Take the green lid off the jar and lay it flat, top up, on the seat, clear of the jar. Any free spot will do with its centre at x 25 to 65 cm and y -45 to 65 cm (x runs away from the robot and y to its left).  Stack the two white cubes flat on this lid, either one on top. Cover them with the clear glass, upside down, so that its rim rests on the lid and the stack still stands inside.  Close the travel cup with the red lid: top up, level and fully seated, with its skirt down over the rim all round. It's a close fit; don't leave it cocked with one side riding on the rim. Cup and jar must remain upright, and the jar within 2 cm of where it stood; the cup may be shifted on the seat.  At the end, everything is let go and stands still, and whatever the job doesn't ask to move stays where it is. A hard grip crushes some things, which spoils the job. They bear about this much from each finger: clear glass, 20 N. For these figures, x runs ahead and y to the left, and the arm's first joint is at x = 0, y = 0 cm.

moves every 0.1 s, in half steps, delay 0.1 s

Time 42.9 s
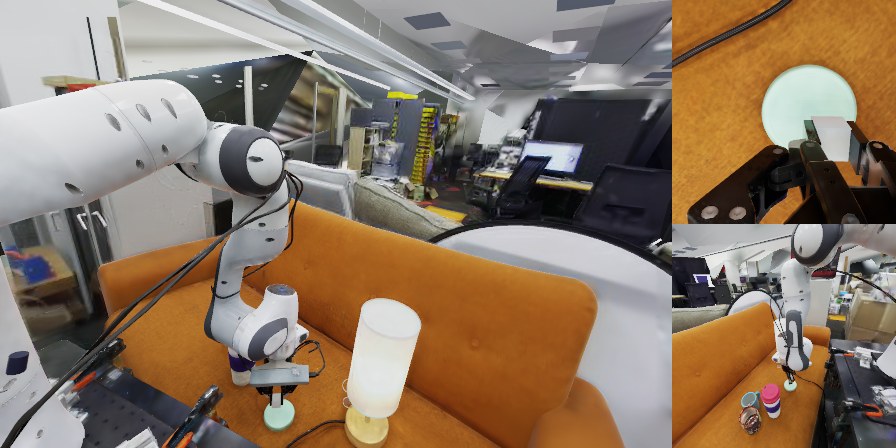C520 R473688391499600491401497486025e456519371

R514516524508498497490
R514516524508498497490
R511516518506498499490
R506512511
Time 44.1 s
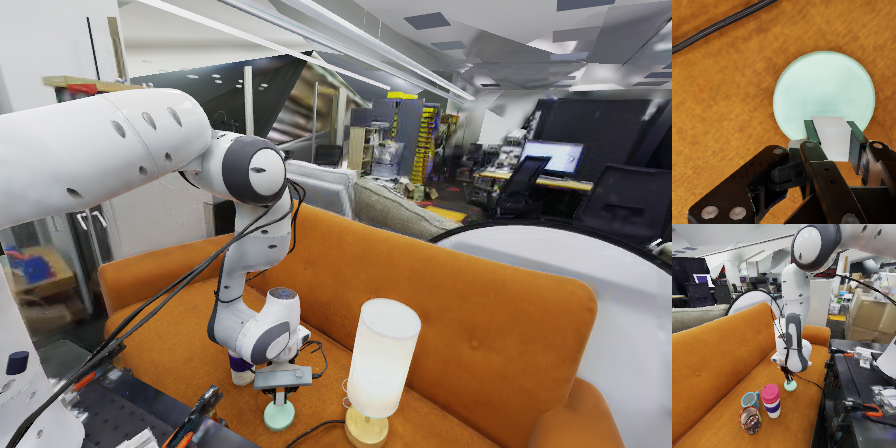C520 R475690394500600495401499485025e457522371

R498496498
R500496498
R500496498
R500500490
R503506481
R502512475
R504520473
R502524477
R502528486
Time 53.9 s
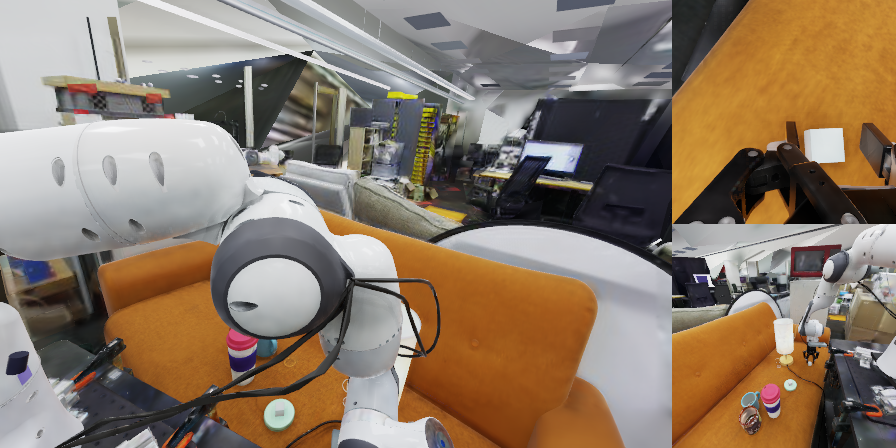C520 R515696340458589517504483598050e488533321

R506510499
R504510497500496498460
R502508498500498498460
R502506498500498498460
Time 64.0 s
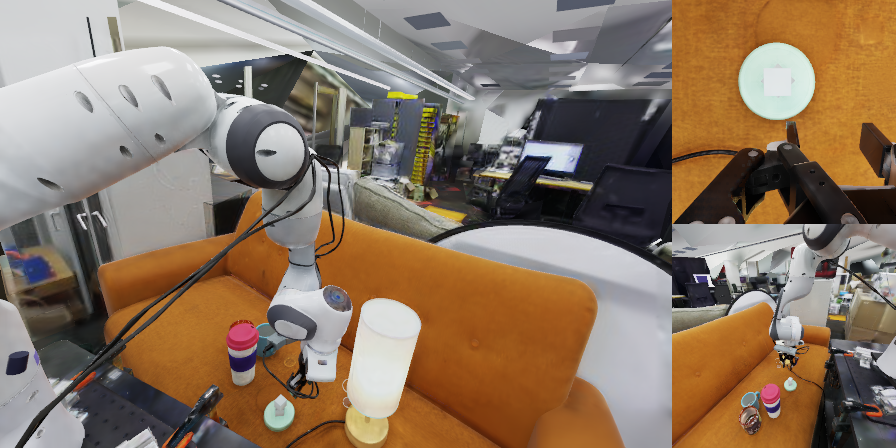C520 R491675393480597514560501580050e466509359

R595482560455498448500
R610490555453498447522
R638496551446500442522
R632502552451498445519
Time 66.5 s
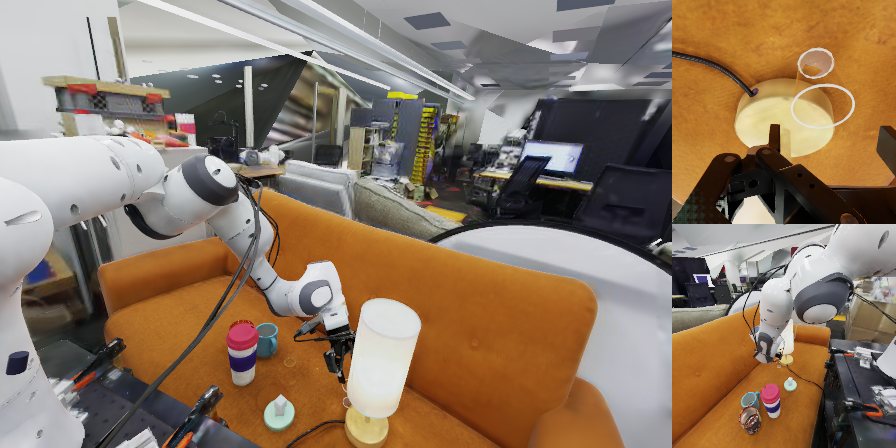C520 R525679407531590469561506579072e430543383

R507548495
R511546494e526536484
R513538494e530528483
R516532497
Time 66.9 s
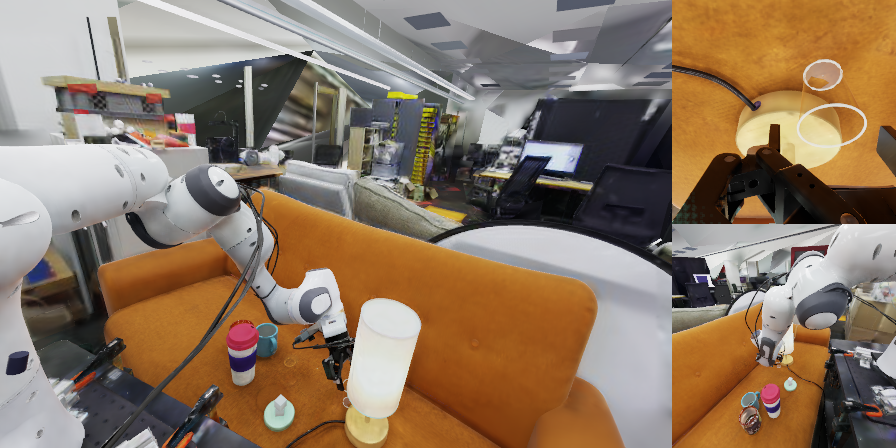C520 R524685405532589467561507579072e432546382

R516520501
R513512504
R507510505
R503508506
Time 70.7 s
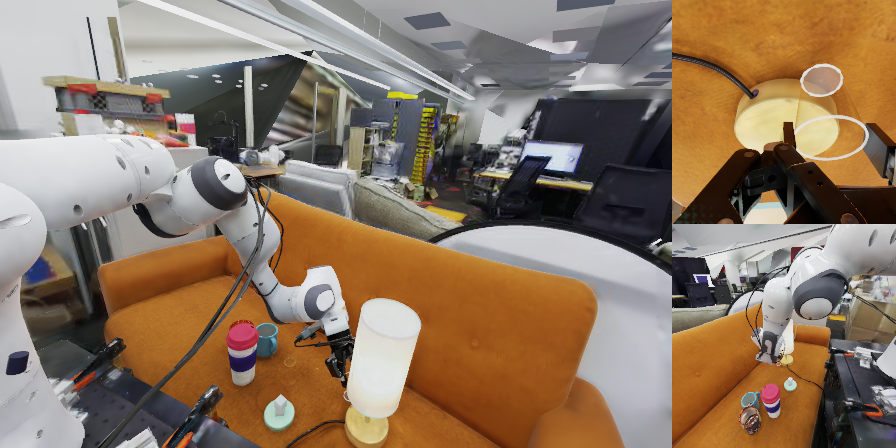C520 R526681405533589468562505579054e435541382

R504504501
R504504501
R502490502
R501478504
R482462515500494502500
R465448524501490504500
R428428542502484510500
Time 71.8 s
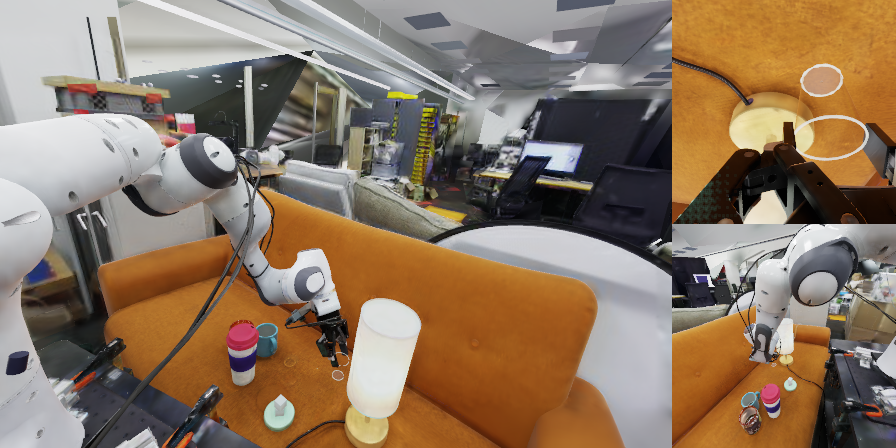C520 R512669419531591474548508587054e426527385

R338384562503468522500
R341386558503468522500
R343388555503468522500
R340398552501468522500
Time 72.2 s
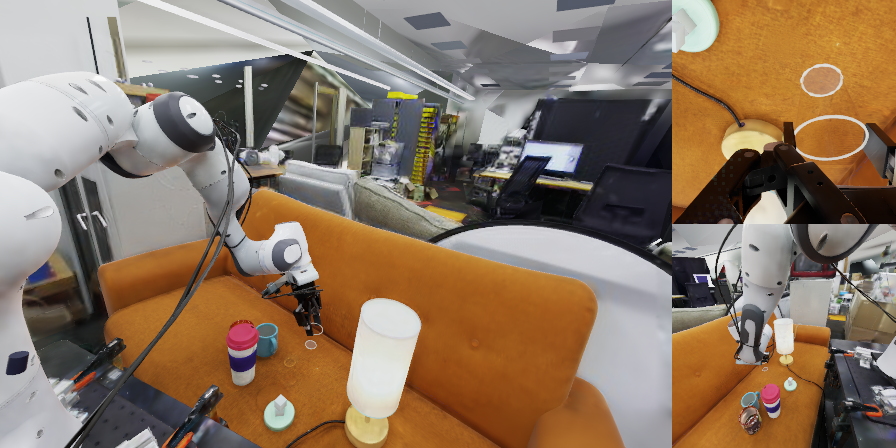C520 R490654433527595482531510595054e417511385

R334406549501468522500
R327428544499466522500
R322446540499466522500
R319474535499464522500
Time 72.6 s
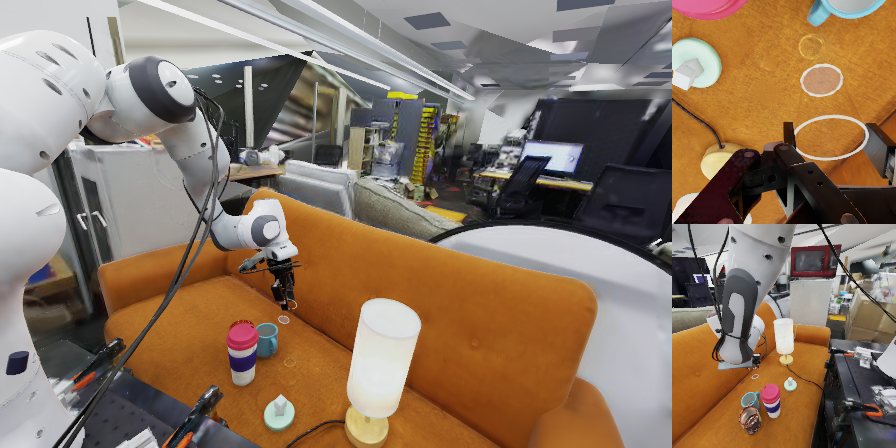C520 R466644445519597488512510599054e410499382

R319496531499464522500
R323524522499464520500
R329544517499466520500
R336562516501466518500
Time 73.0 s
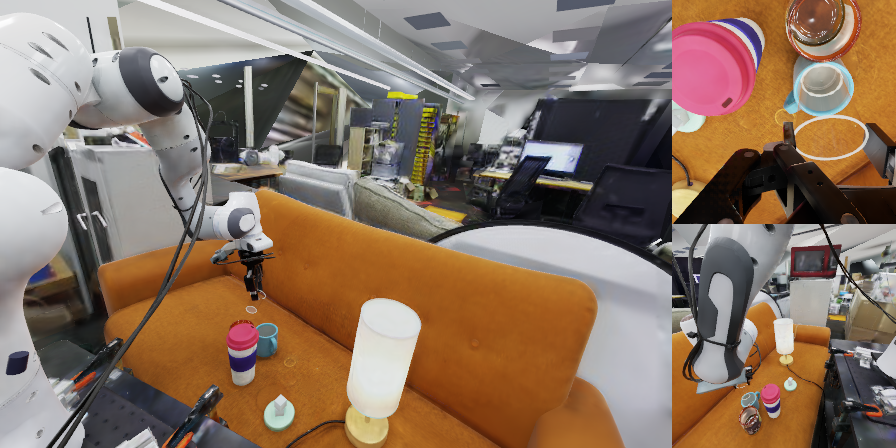C520 R441644451511599490494510599054e406496381

R343578519503468518500
R348592522504468515500
R348602526504468515500
R349606528504468515500
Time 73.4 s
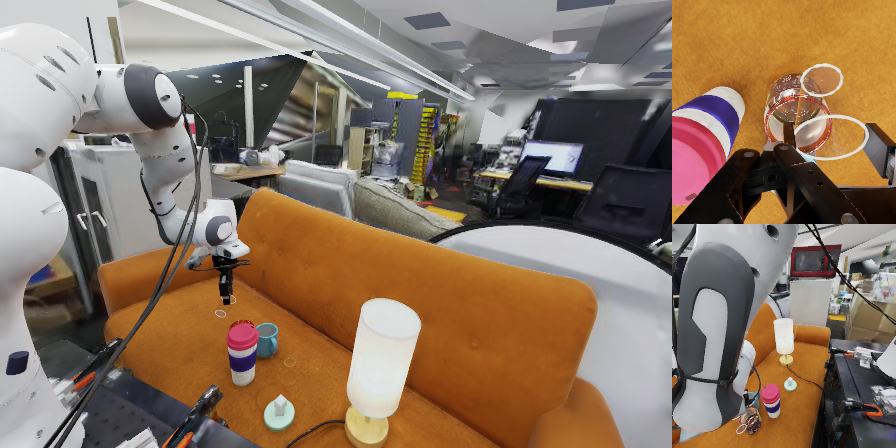C520 R416653454501600492475508597054e403501383

R349608530504468515500
R359602530506470513500
R371598531506474513500
R404594523506480509500
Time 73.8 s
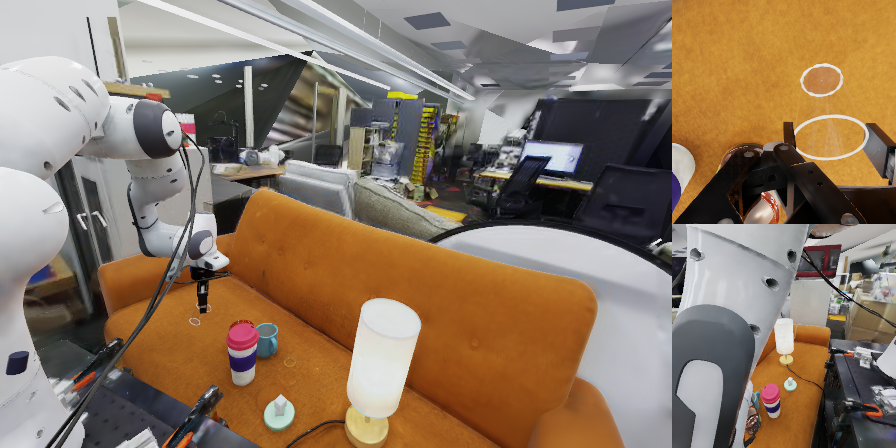C520 R392666457493600493459504591054e400513386

R434594519503486506500
R465586512502492502500
R485580506
R492558503
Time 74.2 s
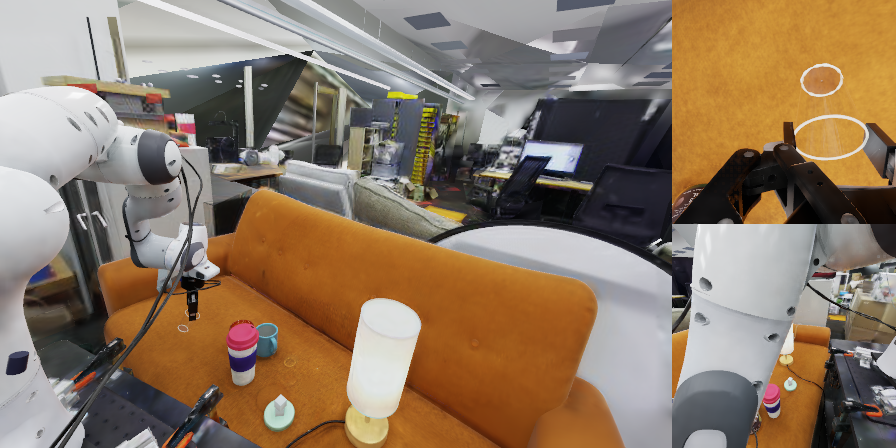C520 R382676460490599494452500588054e398524387

R494538501
R494524499
R493516495
R495514493
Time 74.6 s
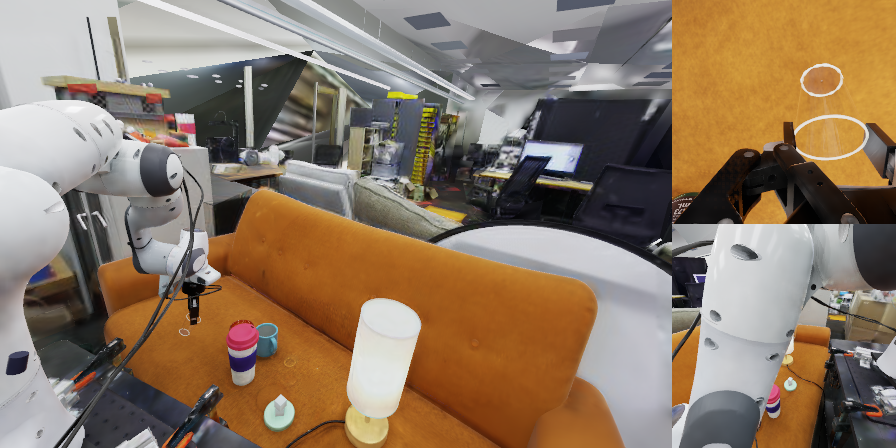C520 R382681461489599495451500587054e398530387

R494514489
R496514488
R496510490
R499506496
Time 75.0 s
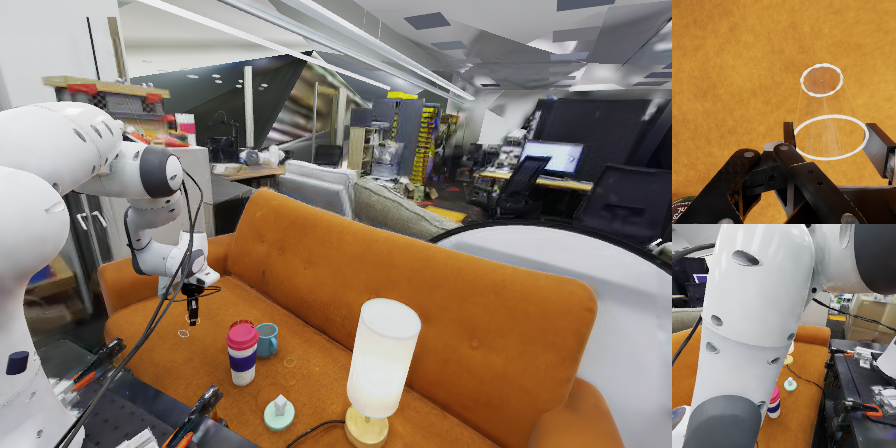C520 R381682460490599494451500587054e397530387

hold
R505498503
R505498503
R504498501
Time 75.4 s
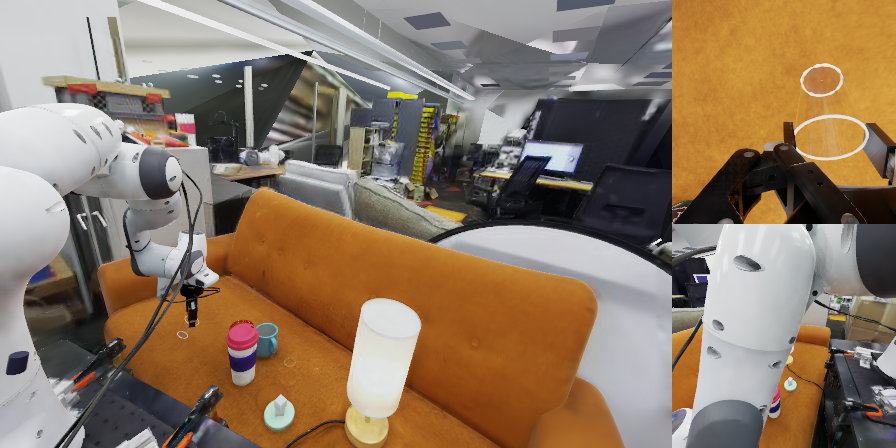C520 R381682460490599494451500587054e397531387

hold
hold
hold
R500506498
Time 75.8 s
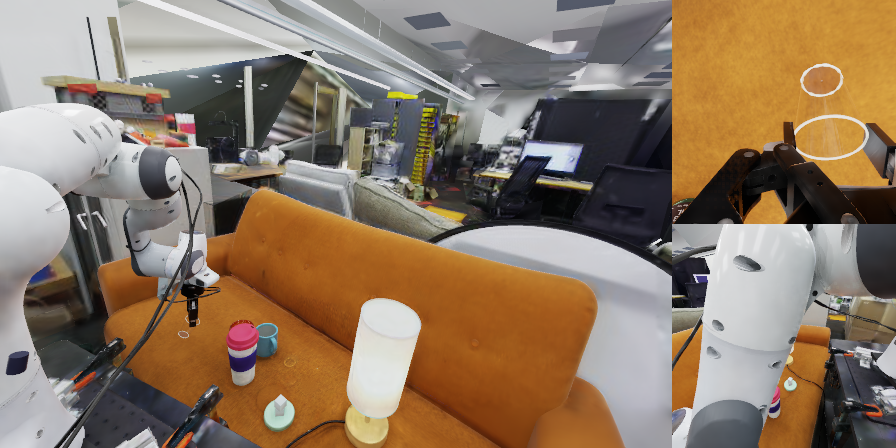C520 R381682460490599494451500587054e397531387

R502514498
R511520504
R522524511
R529526518504500497500
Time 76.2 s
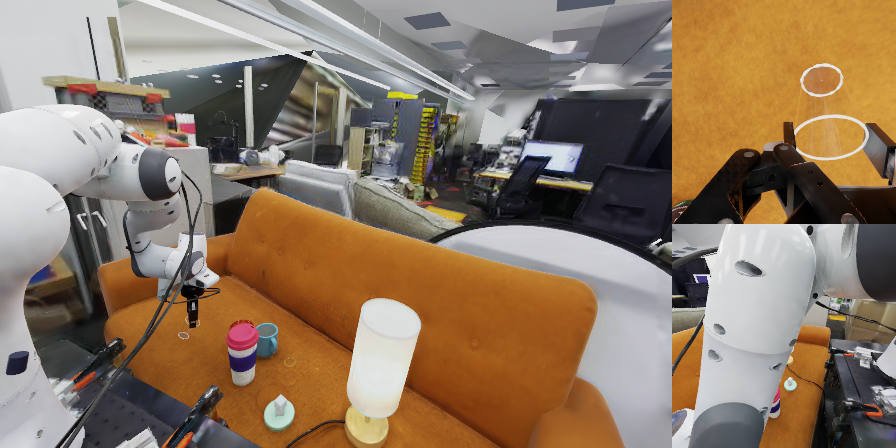C520 R382684460491599494452501587054e397532387

R533528519503500495500
R531532519505500491500
R531538519506500487500
R527544518510500484500
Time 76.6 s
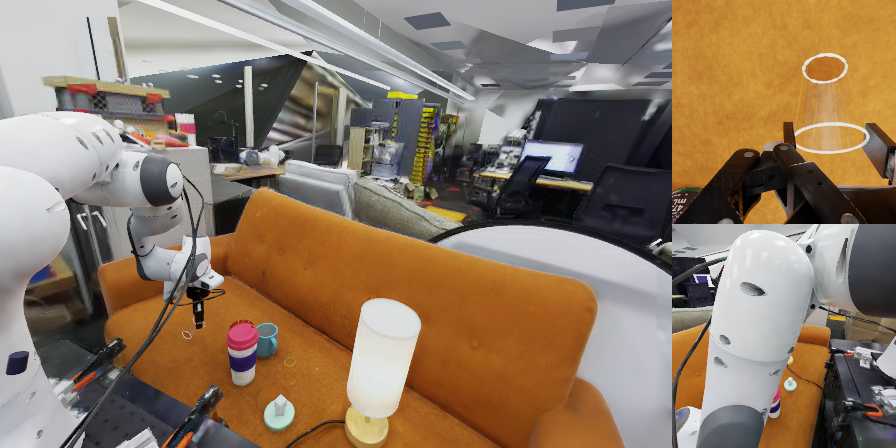C520 R387686462494600496452501588054e397536387

R523548517511498482500
R516548514512498484500
R512546510510498486500
R505536505507498491500
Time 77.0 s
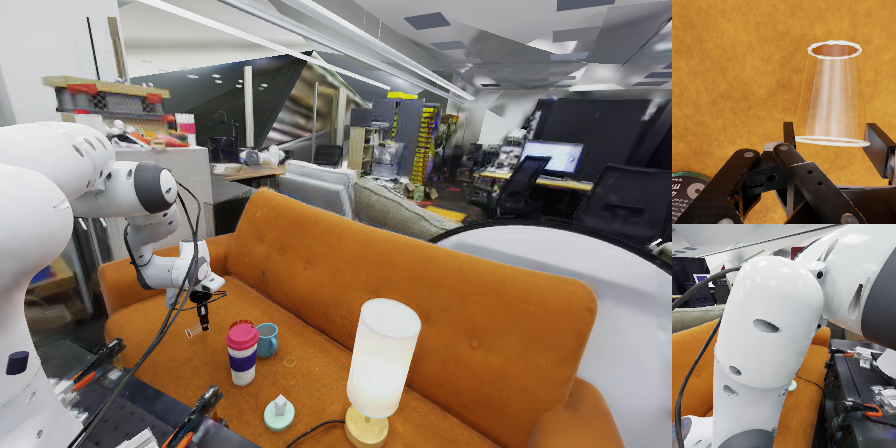C520 R391691465503600500452502588054e394541385

R500528502505500495500
R501518504
R503510504
R503508506502500502518
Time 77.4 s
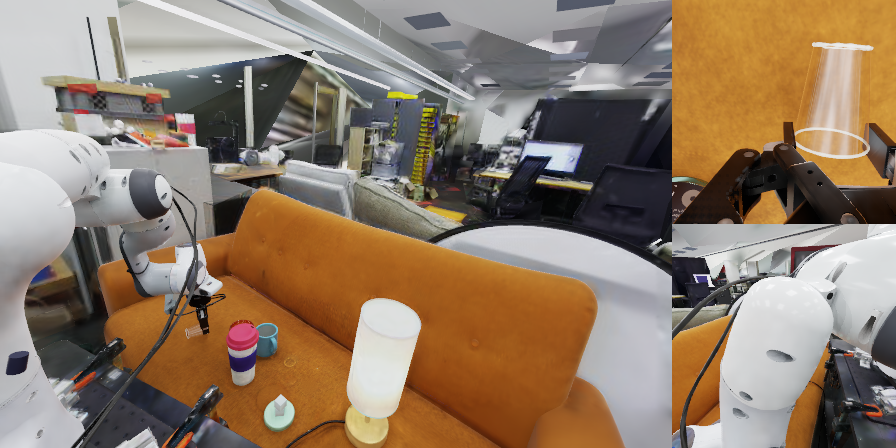C520 R391694465506600501452502588054e391544384

R503506506502498502518
R503506504502500502515
R502504502502500502506
hold
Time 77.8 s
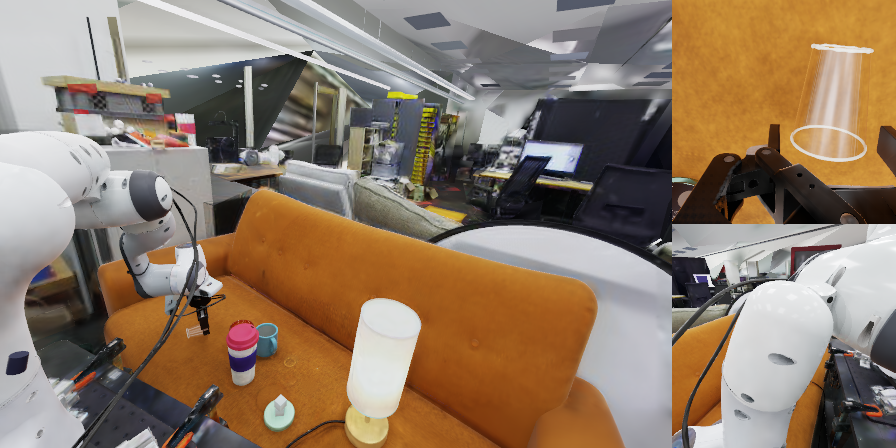C520 R391694465506600502452501588072e392545384

hold
hold
hold
R496498499
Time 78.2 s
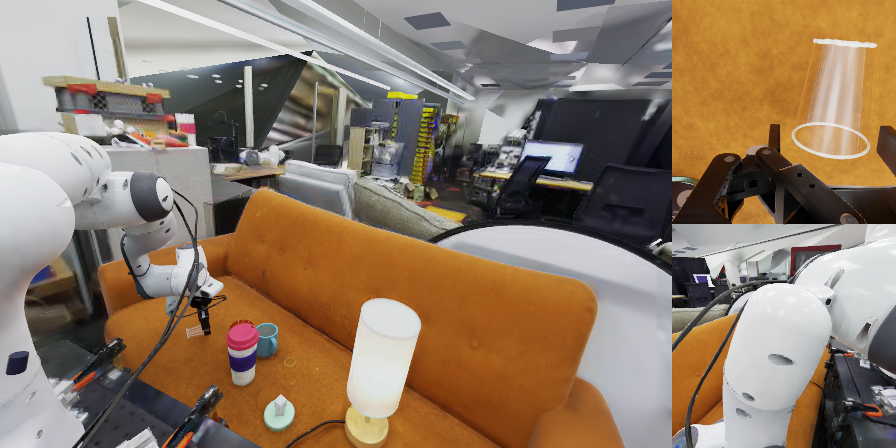C520 R392695465506600503452500588072e392545384

R496498499
hold
R498498498503500495500
R498496498506498489500
R497496494510500476500
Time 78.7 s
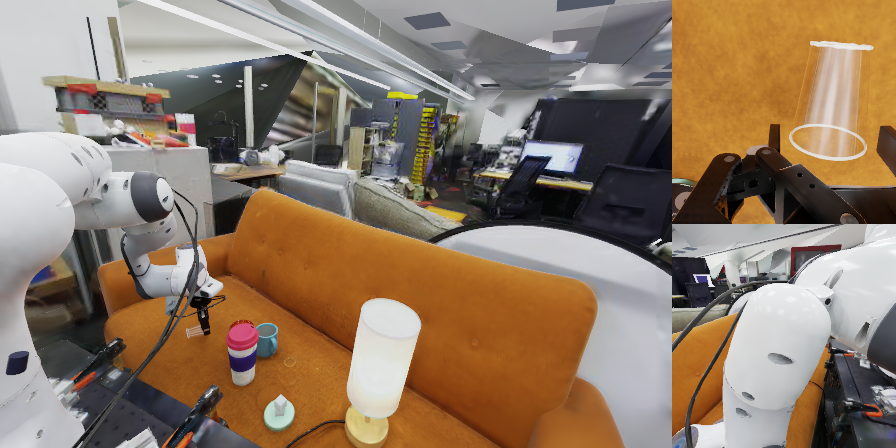C520 R391695466506600504452499588072e391546384

R498496490515500465500
R496494488520500458500
R496494490523500456500
R501492494526500449500
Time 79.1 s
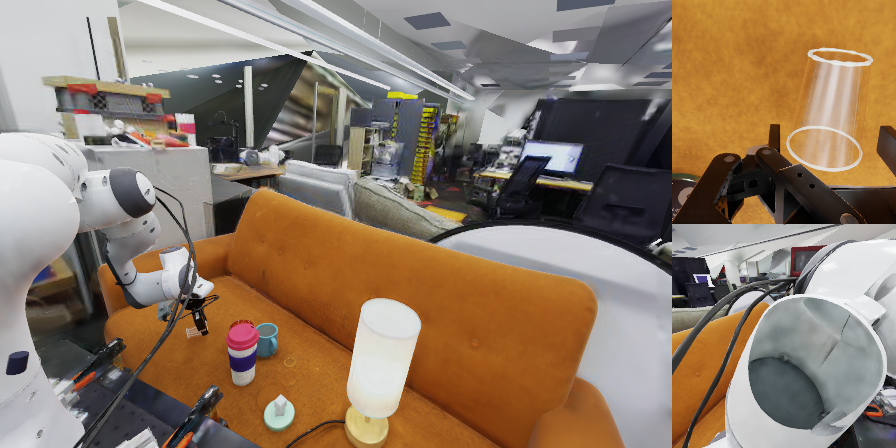C520 R390695465519598510452500588072e382547381

R508488499530500445500
R511488506533498442500
R511488508533498442500
R510488513534498444500e464554453
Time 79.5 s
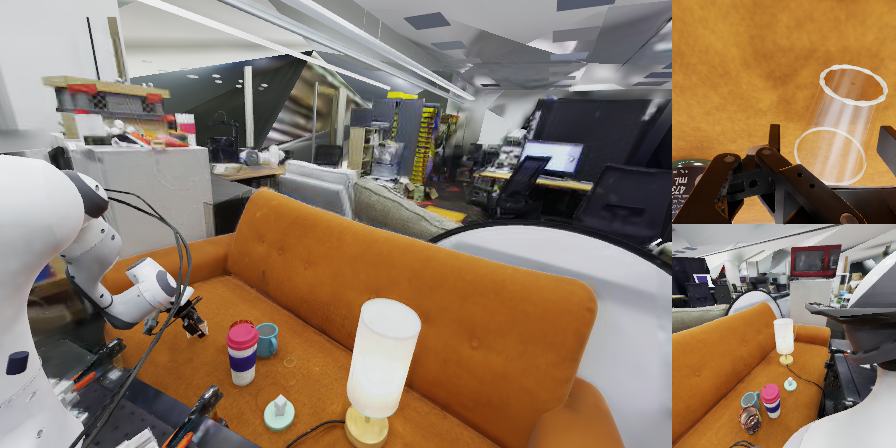C520 R390695462546586523452502588072e365554371

R507488519532498448500
R508484527528500459500
R507482531524502470500
R501484530516504483500
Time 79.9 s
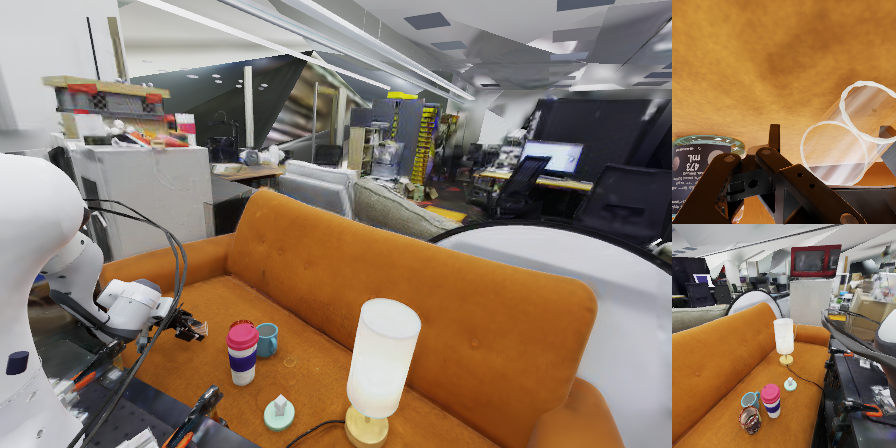C520 R391695462564569534450503587072e363559367

R500488524511504492500
R499490518506504497500
R498494512
R497496507
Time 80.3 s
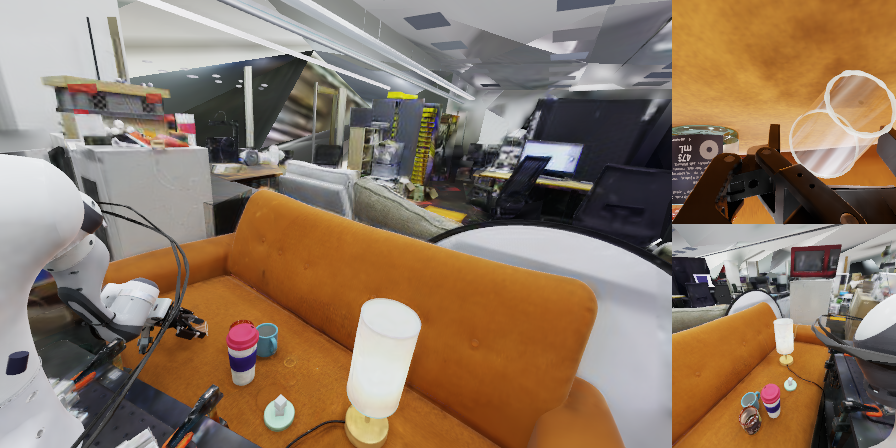C520 R391694464566566536451501587072e366560368

R497496507
R497496505
R499498504
hold
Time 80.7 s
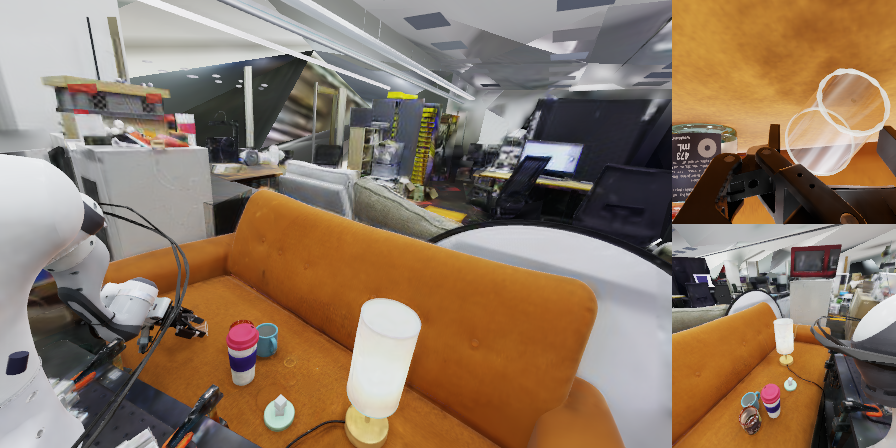C520 R390694464567565536452501588072e366560369

hold
hold
hold
R504502497500506500500
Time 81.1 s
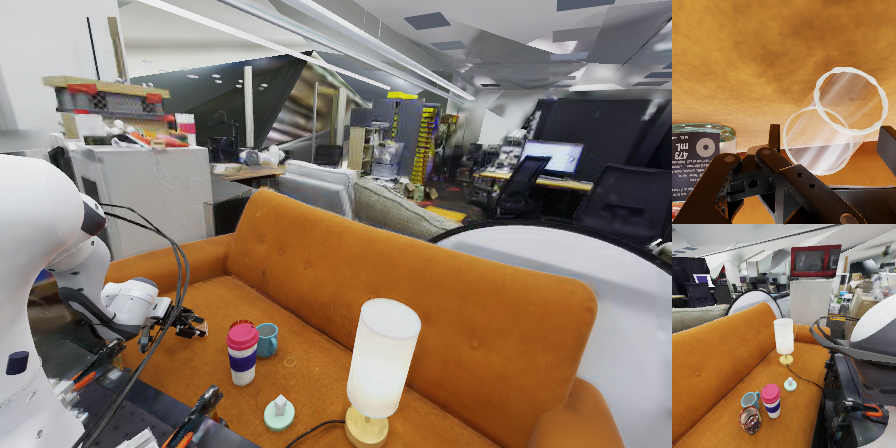C520 R391694465567565536452501588072e367561369

R508506497500512500500
R512510498500516500500
R514510502500520502500
R511506506501516504500
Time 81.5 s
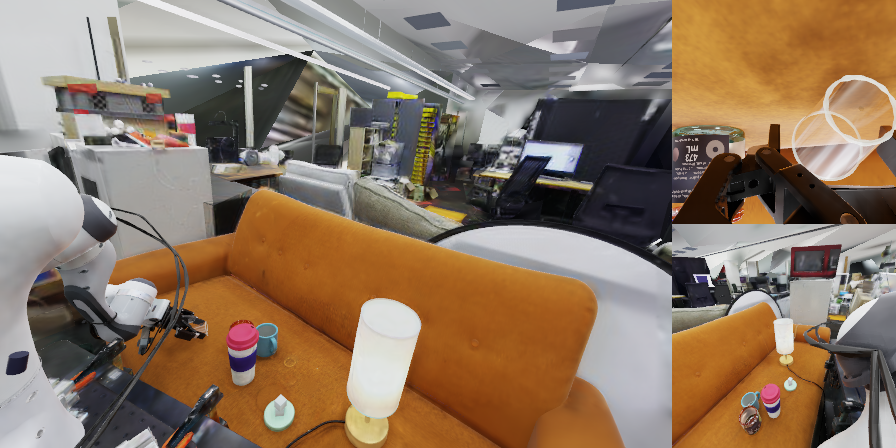C520 R392695463570564533456502590072e371562371

R507502507501512504500
R498502500498506502500
R488506490
R483508484
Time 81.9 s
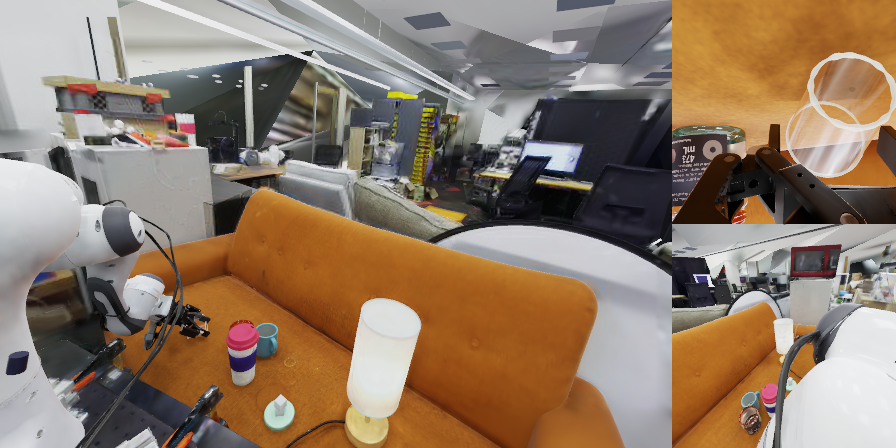C520 R394694466570565529462500592072e380563374

R488508486
R494506491500500498481
R503504495500500498481
R506502499500500498485e496498499
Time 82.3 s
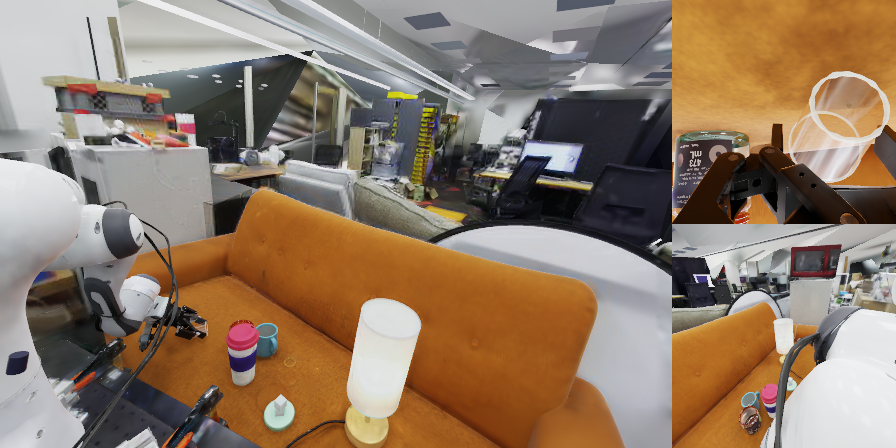C520 R392695464570565529462500592059e379563374

R506502499500500500494e498498500
R504502499
hold
hold
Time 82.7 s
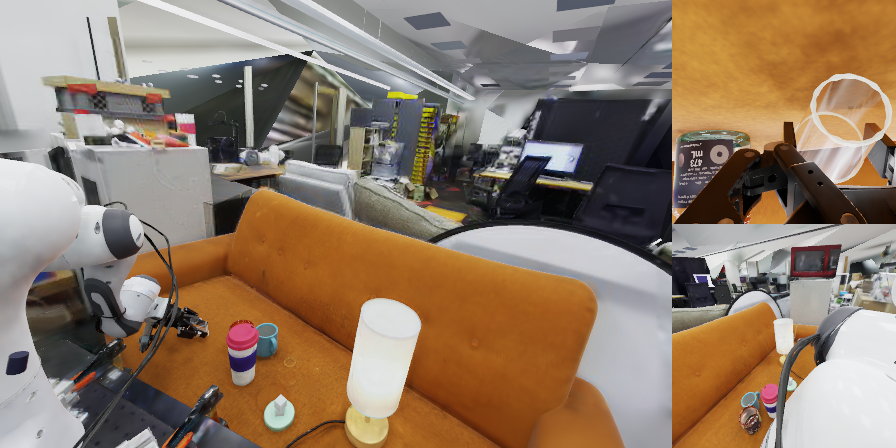C520 R393695464570565529462500592054e379563374

hold
hold
hold
hold
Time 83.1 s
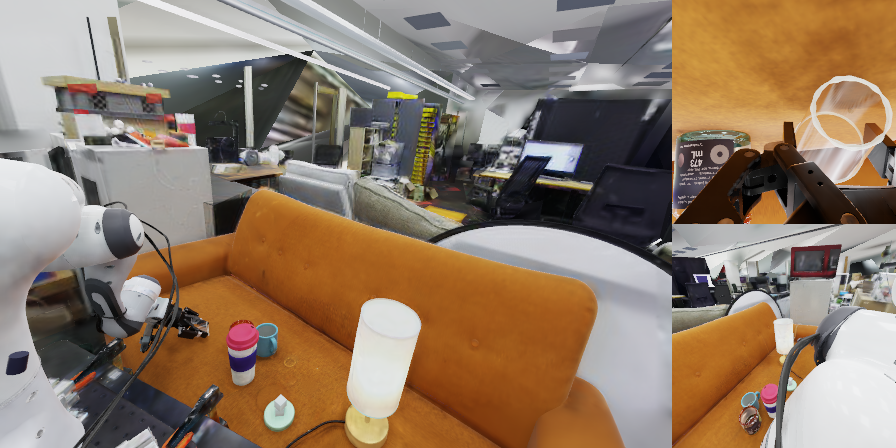C520 R393695464570565529462500592054e379563374

R496488501
R496476501
R498462498
R500452500
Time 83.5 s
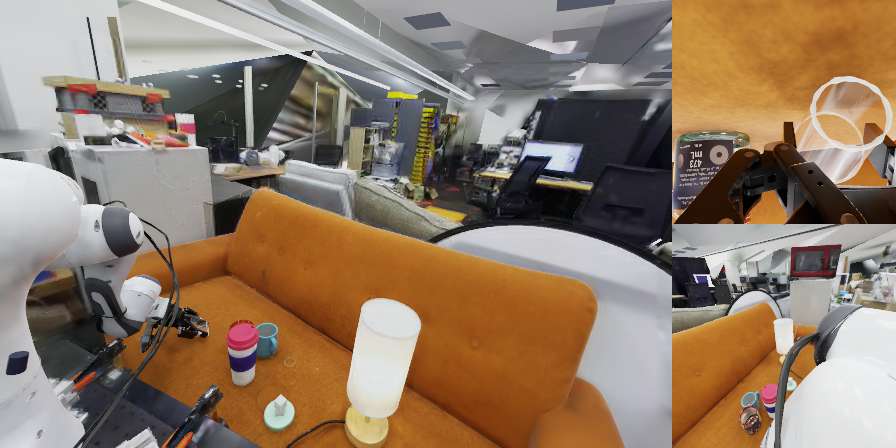C520 R393695464570565529461500592054e379562375

R500458500
R500468498
R501480496
R501488496
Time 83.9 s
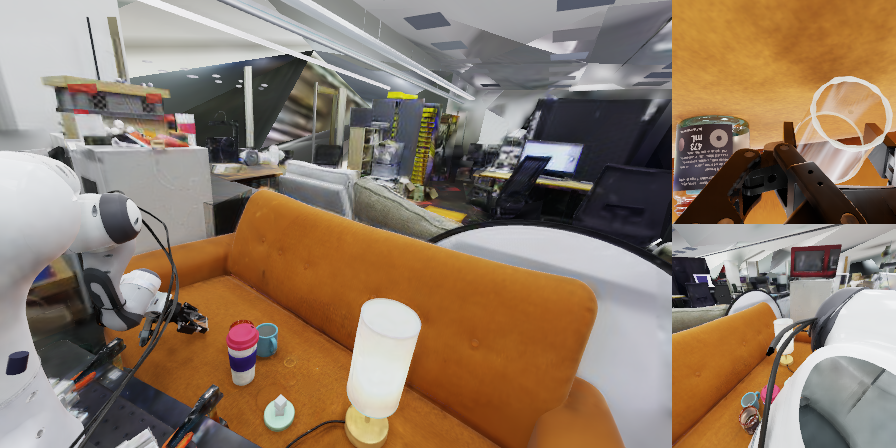C520 R393690465570565529462500593054e378556377

R502490498
R500490500
R498490502
R499492504
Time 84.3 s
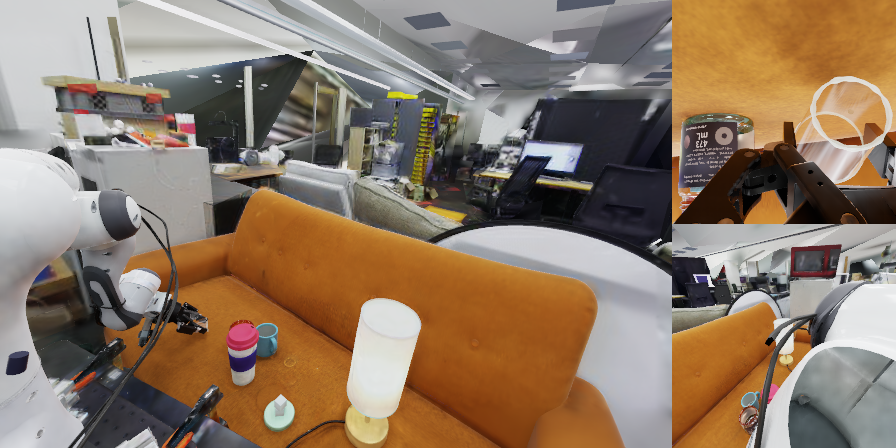C520 R393690464570565528462500593054e377555377

R499496504
hold
hold
hold
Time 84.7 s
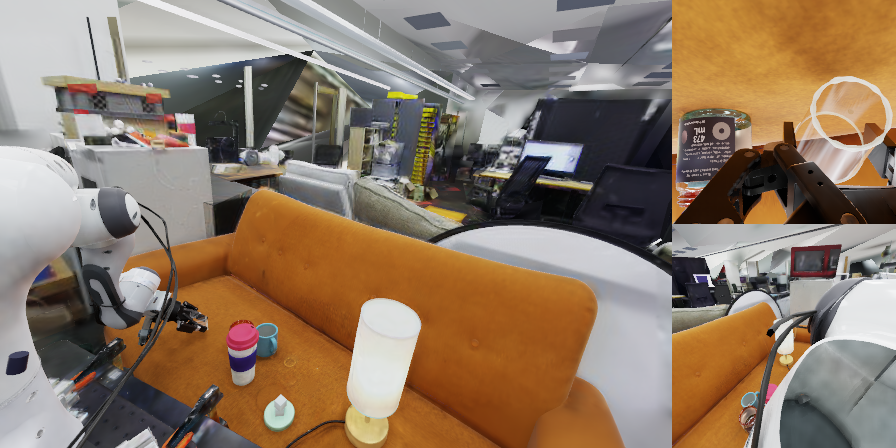C520 R393689464570565529462500592054e377554377

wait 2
R500490500
R502476500
R520462501494498501500
R538452500488496504500
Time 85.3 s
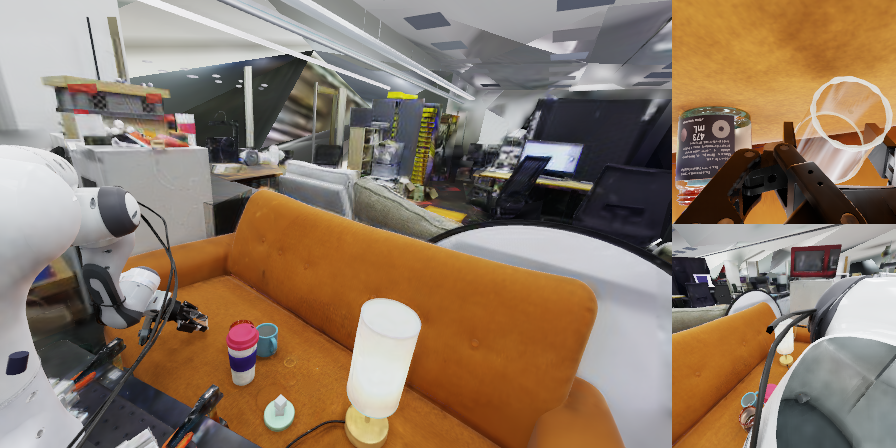C520 R393688464570565529461500592054e377552378

R575436502479494507500
R609424501469492511500
R639410498460488514500
R653400492456486519500
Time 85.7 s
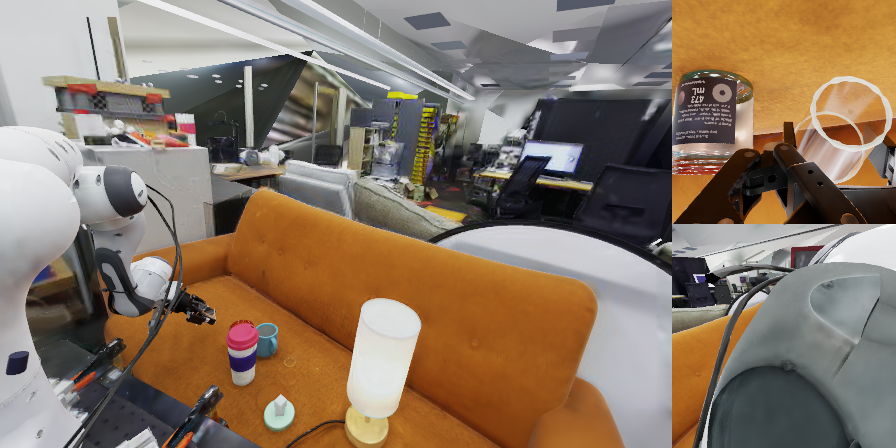C520 R403680466568568527459506591054e382541382

R658400477451482524500
R656406461448480527500
R648420438441476534500
R640436423438474540500
